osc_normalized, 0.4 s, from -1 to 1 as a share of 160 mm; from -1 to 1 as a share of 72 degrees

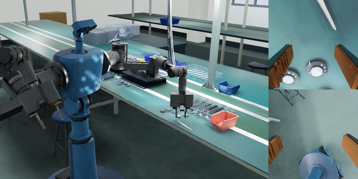R 319 -485 303, 49 3 -87, -54 -77 -33, 68. L 498 378 31, 0 0 -100, -86 -51 0, 47. Base. Camera 1140 -1194 815, -50 80 -34, 85 53 0

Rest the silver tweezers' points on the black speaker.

[0.000, 0.000, 0.000, 0.000, 0.000, 0.000, -1.00, 0.190, -0.204, -0.008, 0.002, -0.001, 0.292, -0.37, 0.000, 0.000, 0.000]
